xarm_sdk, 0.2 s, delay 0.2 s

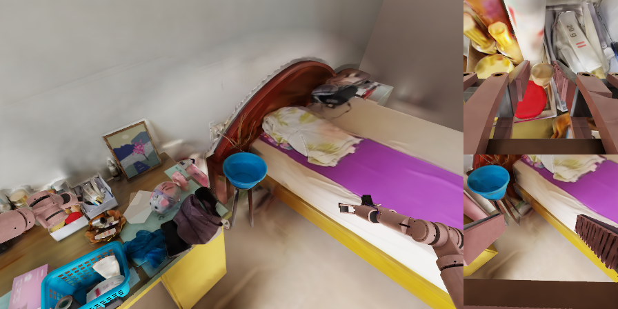R 577 -459 142, 73 0 -68, 0 -100 0, 81. L 634 687 92, 51 34 -79, 55 -84 0, 29. Base. Camera 58 -1 869, 75 1 -66, -1 -100 -1
right.set_servo_cartesian([576.9, -459.2, 142.3, -179.7, -47.0, -0.3])
right.set_gripper_position(850)
left.set_servo_cartesian([634.2, 686.7, 91.6, -179.7, -38.1, 32.9])
left.set_gripper_position(308)
base.move(0.0, 0.0, 0.0)

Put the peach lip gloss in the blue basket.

right.set_servo_cartesian([577.0, -459.4, 142.5, -179.7, -47.0, -0.3])
left.set_servo_cartesian([635.9, 681.5, 96.2, -179.9, -38.0, 33.0])
left.set_gripper_position(0)
